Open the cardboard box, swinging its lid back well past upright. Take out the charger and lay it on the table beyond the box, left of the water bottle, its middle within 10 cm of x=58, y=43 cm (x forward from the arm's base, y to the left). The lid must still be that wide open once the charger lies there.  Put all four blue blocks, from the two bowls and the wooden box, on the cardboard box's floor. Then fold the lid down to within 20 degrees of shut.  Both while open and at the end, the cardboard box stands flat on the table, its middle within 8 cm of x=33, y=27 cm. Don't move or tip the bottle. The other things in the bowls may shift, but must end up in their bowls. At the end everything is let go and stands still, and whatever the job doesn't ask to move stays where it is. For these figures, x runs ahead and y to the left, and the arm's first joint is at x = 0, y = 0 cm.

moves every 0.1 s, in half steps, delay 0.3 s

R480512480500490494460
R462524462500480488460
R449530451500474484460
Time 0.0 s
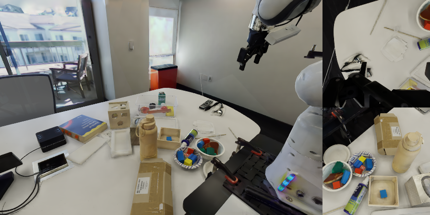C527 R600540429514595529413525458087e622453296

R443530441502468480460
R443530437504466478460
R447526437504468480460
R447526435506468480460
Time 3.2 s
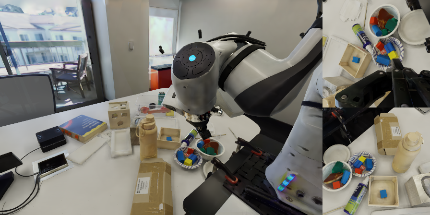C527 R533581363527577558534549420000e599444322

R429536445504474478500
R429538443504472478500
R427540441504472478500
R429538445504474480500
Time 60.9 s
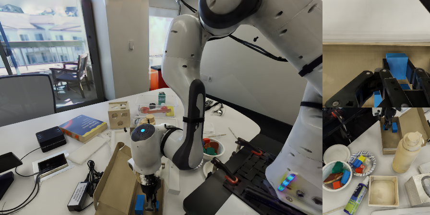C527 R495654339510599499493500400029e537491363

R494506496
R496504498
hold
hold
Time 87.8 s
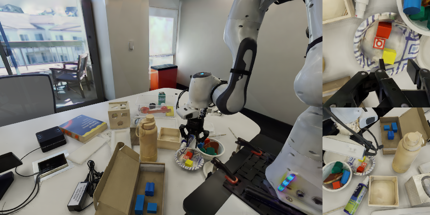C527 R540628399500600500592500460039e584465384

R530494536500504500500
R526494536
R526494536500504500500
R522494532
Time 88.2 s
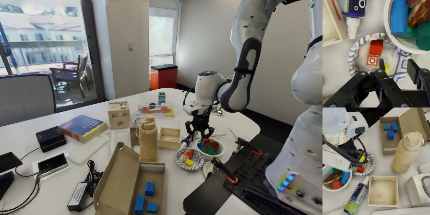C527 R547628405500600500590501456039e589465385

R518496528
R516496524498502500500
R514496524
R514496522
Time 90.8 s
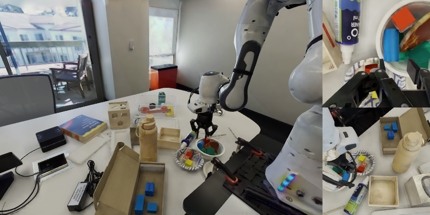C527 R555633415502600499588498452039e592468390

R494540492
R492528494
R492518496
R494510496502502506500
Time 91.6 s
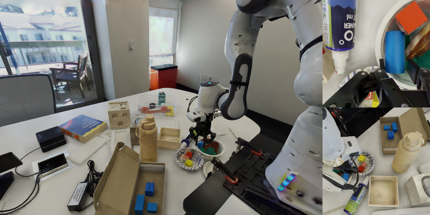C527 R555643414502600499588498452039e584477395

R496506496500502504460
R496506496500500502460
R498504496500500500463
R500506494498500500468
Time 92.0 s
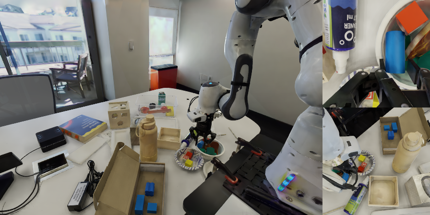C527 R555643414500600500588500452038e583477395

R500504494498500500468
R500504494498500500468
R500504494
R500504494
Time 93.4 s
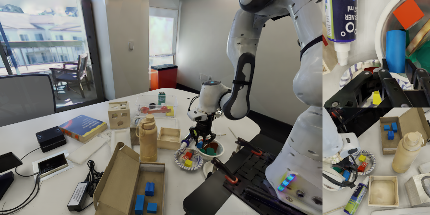C527 R553640411497600498587502451031e586475395

R518468500504498492490
R518470502504498494490
R514472506504498494490
R510474510
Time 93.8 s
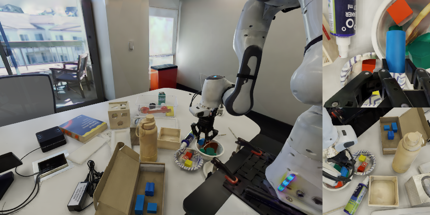C527 R555634410497600498587502451031e591470391

R504480510
R502490508
R500498504
R500504500
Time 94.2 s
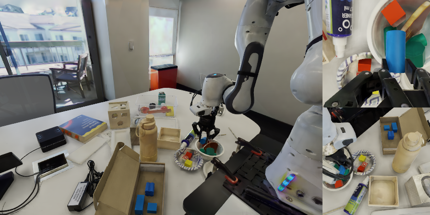C527 R556632410500600499588500452031e591467388

R498506500
R498506500
R496506500
R496506500
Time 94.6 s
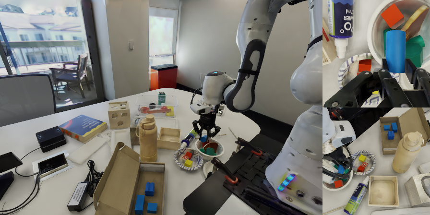C527 R557630410500600500588500452031e592465387

R496506500
R496506500
R496506500
R498506502
R498506502
R498504504
R496502504
R498502504
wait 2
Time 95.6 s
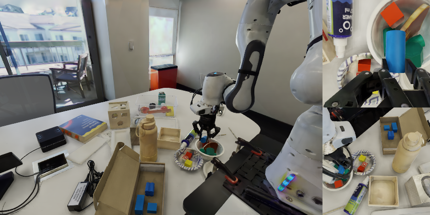C527 R557631410500600500588500452031e592466387

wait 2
R474498482504496500490
R450496467508490500490
R434496457510486498490
R421494451514484498490
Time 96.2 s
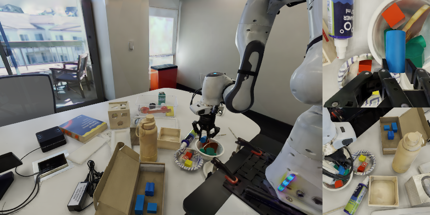C527 R556631410500600500588500452031e590466387

R415492451516484498490
R424492457516486498490
R424492459514488498490
R426492461514488498490
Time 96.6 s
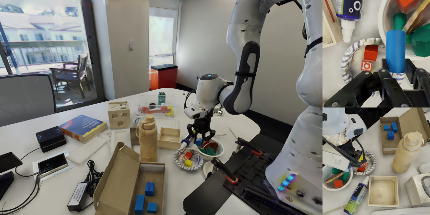C527 R548631404502600504591500458031e581466384

R436494467516488496490
R434494463516486494490
R428496461518486494490
R430496461516486496490
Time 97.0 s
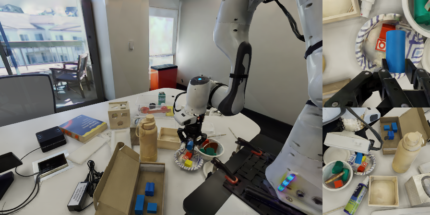C527 R535631396501600509594502465031e571466378

R426498459516488496490
R426500459516488496490
R430502463516488496490
R428504459514490496490
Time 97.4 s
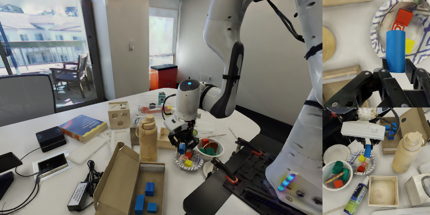C527 R525631388502599515596502473031e565466373

R424506457514490496490
R428506459514492496490
R426506457514490496490
R424506455514490496490
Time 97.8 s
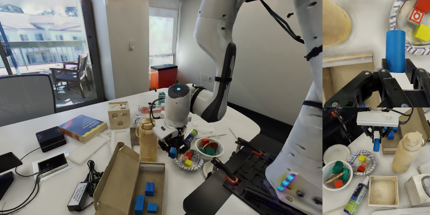C527 R514630382502598521598502481031e559467368

R428506457514492496490
R426520459514492496490
R426532461514492496490
R432538467512492496490
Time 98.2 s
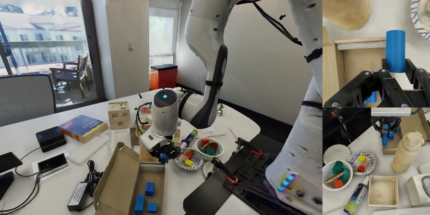C527 R503631374502596527599502487031e554469364

R448562479508496498490
R464576492506500498490
R476582504
R484568512
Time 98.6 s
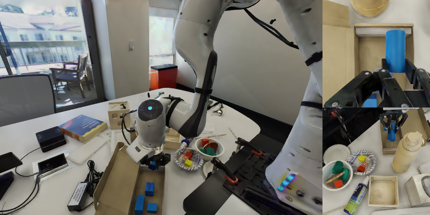C527 R493634368501595532600501494031e547474361

R486560514506500500490
R488550512506500502490
R488542510506500502490
R490536508506500504490
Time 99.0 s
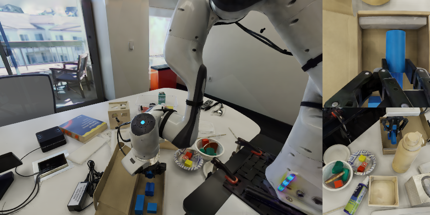C527 R490644366503595531600499493031e541482362

R490528506506500504490
R494524504506500504490
R498520504506500504490
R502518502
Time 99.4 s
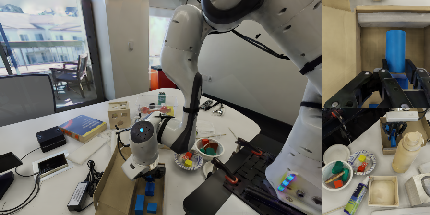C527 R490650367504595532600498493031e538488363

R504516502
R502512502
R498508504
R496504504
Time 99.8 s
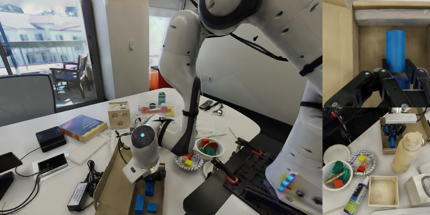C527 R491653366504594533600499493031e537490363

R496504504
R496504504
R496504504
R496504504
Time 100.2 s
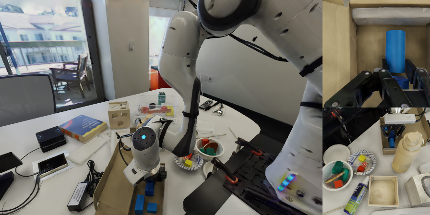C527 R491654366504594533600499493031e536491362

R496504502
R496502500
hold
hold
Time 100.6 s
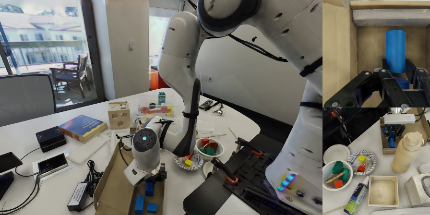C527 R491654367503594535600500493031e536491361

hold
hold
R500502498498498500514
R500502498498498500514
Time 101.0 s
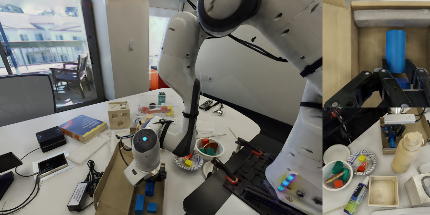C527 R491654367502594535600500493031e536491361

R500502498498500500514
R502500500500500498508
hold
R502496502
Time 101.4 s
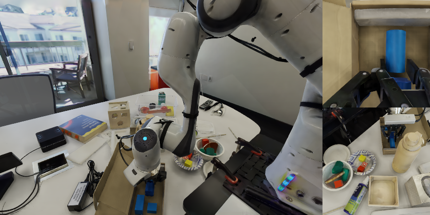C527 R490655367502594534600501493041e536491361

R502494502
R502496502
R502496502
R502496502
R502496502
R510472498
R516450496
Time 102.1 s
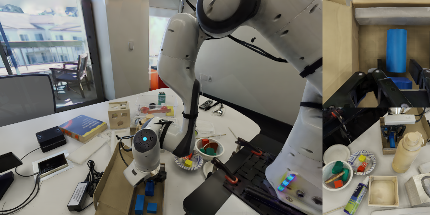C527 R490655367502594534600501493045e536492361

R518410498
R520378500
R510356498498500494530
R502346494494502490530
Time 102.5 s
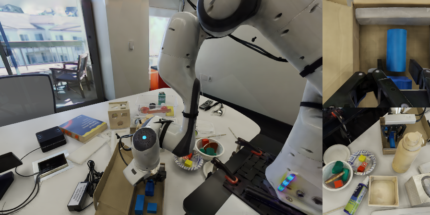C527 R490653366502594533600500493045e537490362

R484352484488502482528
R470364476482502478519
R458378468476502472511
R446390465474502470500
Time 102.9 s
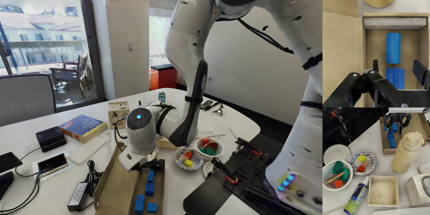C527 R487636365505595530600497492061e544478361

R434414469474502472500
R424434473474504474500
R430458479478504478500
R420490485480504480500
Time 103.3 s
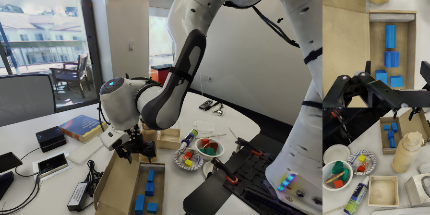C527 R480618361518597518598484491076e551471362

R416514491482504482500
R416528495484504482500
R434530495488504486500
R442530495490502488500
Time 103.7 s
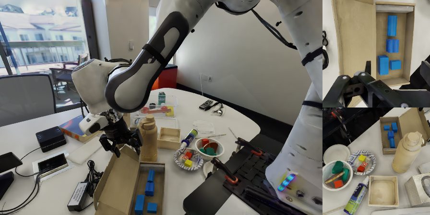C527 R470608358527596508596474492076e549474364

R448528497494502490500
R452522496496502492500
R456518498496502492500
R464516498498502492500
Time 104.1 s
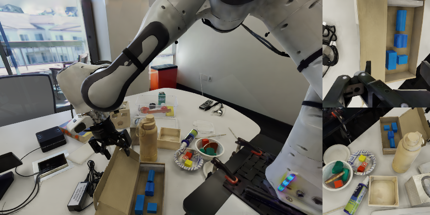C527 R461611358532595501595468494076e542484366

R468516500498502492500
R472514502500502494500
R474514502500502494500
R474514502500502494500
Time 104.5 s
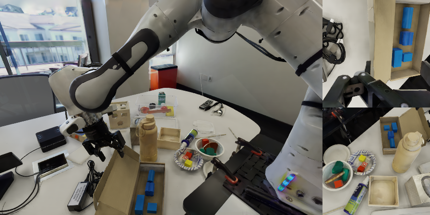C527 R456613358534594498594466494076e538491366

R478512502
R484512502
R490510502
R494508502
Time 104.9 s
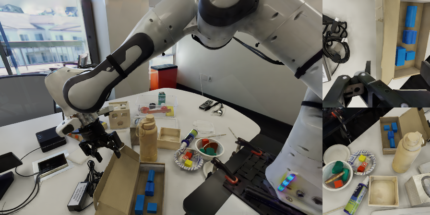C527 R453614358535593496593464494076e536495365

R496506502
R498504502
R498504502
hold
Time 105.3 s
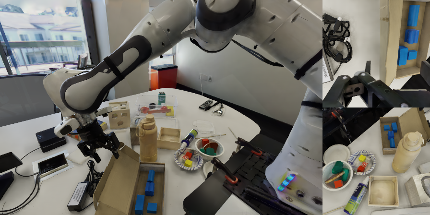C527 R452615358536593496593464494076e535497365

hold
hold
hold
hold
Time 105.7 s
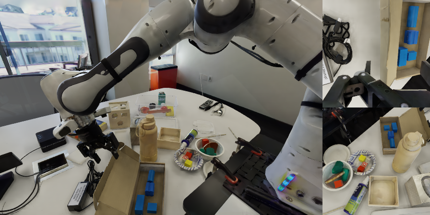C527 R452615358537593497593463494076e534498363

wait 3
R514526498
R528554498
R530558498
R534574498
R536580498
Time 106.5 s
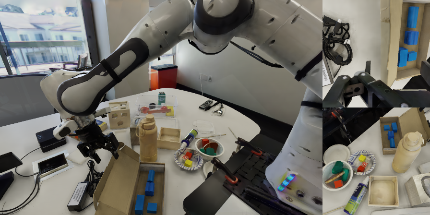C527 R452616358538593497592462494076e533499363

R528566500502500506500
R532548500504500506500
R534528502504500506500
R534500502506500508500
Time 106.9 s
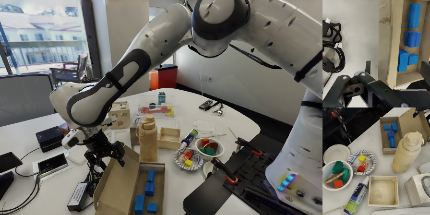C527 R457626358540592495591460494076e533502365

R536478502506500508500
R544454502506498508500
R552438499506498506500
R564432497508498506500
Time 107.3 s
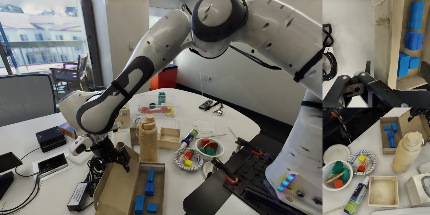C527 R462631357540591494591460494076e534502367

R572434497508500506500
R586448495506500508500
R596460493506500508500
R606478491506500510500
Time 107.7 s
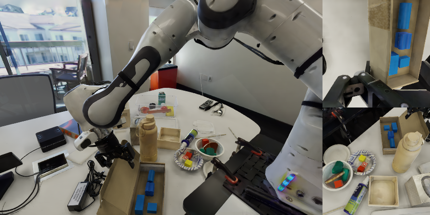C527 R467625357540592494591460495076e538494368

R612490491506500510500
R614506491506500512500
R612516491508500514500
R606528491508498516500
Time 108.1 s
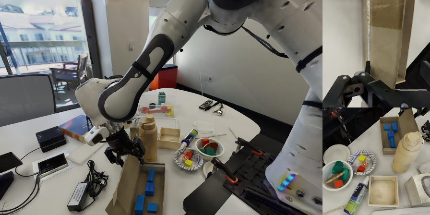C527 R477621357539592494592461494076e544485370

R600534491508498516500
R590546493506498516500
R580548493506498516500
R558536495506498514500e510482492
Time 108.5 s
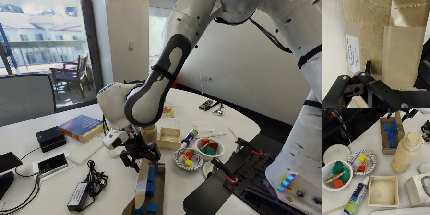C527 R491625355535593495593465494076e550479372

R544532494506498512500
R530530492506498512500
R522530490506498512500
R520530486504498512500
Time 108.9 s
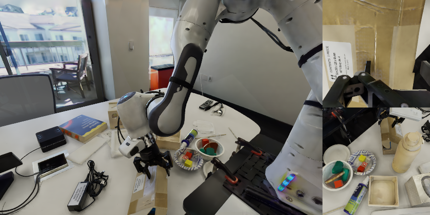C527 R501634356531595496595469494076e551478373

R516528484502500510500
R512526484500500510500
R510524484500500510500
R508522484500498510500
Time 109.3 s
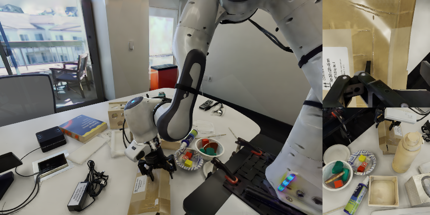C527 R504638356529596498596471493076e550479372

R508522484500498508500
R508520482500498508500
R506514482500500508500
R502510482500500508500
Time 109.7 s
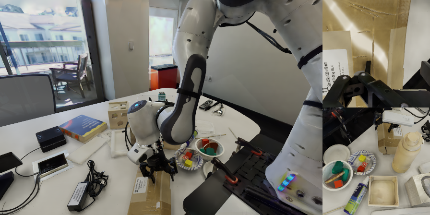C527 R505641357527596498596473493076e549481373

R500504484500500508500
R500502484500498508500
R500502484502498506500
R500502484502498506500
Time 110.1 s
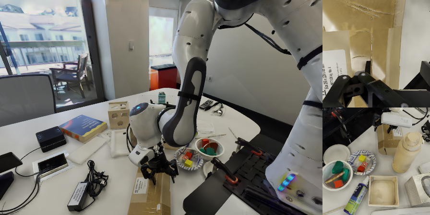C527 R506643356527596497596473493076e548482373

R504500484
R506500488
R506498496
R504496502
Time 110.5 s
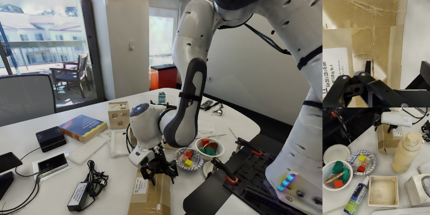C527 R505644355525597498597475493076e548482373

R500496504
R500494504
R500494502
R500494502
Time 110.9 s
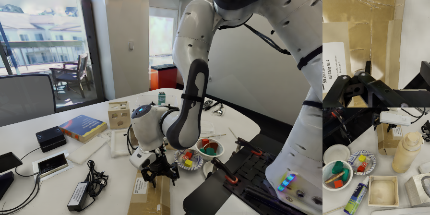C527 R506644354524597498597476493076e548482373

R500494502
R500496502
R500496502
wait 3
R498464500498500500511
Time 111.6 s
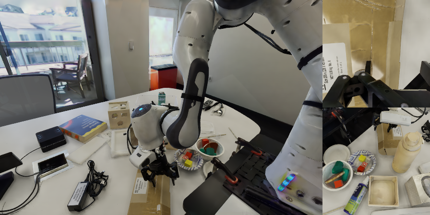C527 R505644354524597498597476493076e548482372

R492426500498500500511
R488392500498500500509
R490370502
R494362504
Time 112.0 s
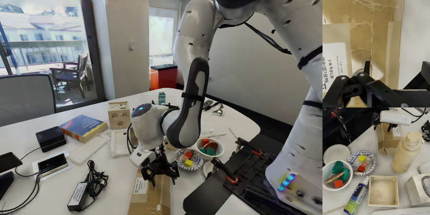C527 R505642354523597498597477493083e549480372

R498362502
R504402502500498494500
R510440500498498494500
R514474498496498494500
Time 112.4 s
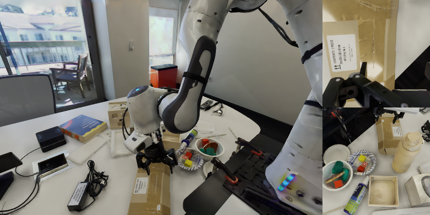C527 R501626355522598498597478492087e557470370

R512492494494498494500
R508498494494498496500
R504496494494498496500
R500496494494500496500
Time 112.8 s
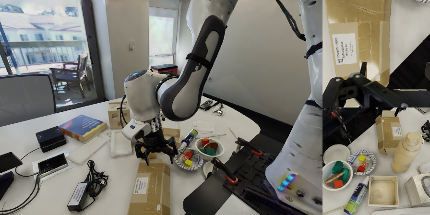C527 R501616355522598501597478492087e562463366

R498496496
R496498498
R494500500
R494500500
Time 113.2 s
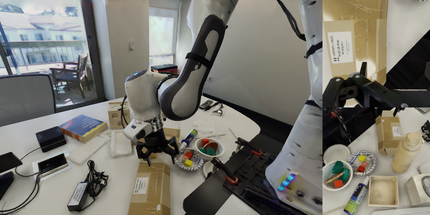C527 R502616355524597498597476493087e563463366

R496502500
R496502500
R498504500
R498504498
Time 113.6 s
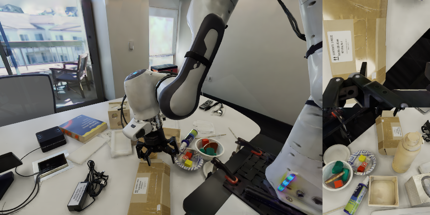C527 R502616355524597498597476493087e563463366

R500504498
R500504498
R500504498
hold
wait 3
